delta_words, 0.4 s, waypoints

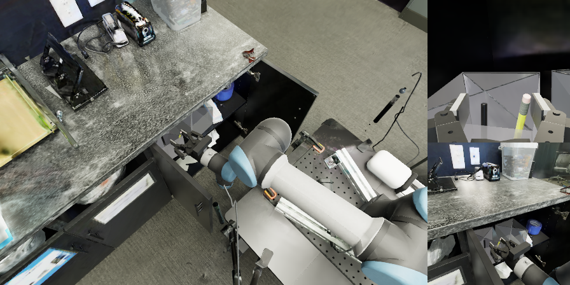R -153 1052 550, -79 11 61, 62 9 78, 56. Camera 1231, 0 89 45, 100 0 0

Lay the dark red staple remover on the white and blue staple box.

R right 17 up 28 near 13 tipaway 0 open 1
